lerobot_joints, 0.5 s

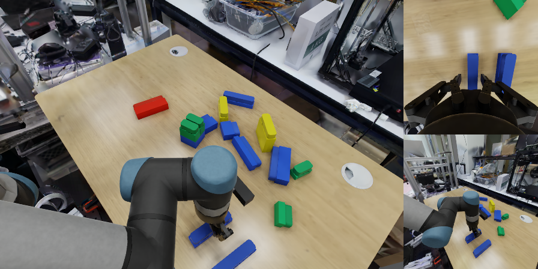R joints -214 -78 120 -132 -90 -34, 475 -154 53, 0 0 -100, 0 -100 0, 52. Camera 349 -300 671, 35 51 -79, 82 -57 0
{"j1.pos": -213.6, "j2.pos": -77.8, "j3.pos": 119.7, "j4.pos": -131.6, "j5.pos": -90.0, "j6.pos": -33.7, "grip.pos": 61}

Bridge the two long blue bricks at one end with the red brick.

{"j1.pos": -205.8, "j2.pos": -89.0, "j3.pos": 112.5, "j4.pos": -113.5, "j5.pos": -90.0, "j6.pos": -26.0, "grip.pos": 100}
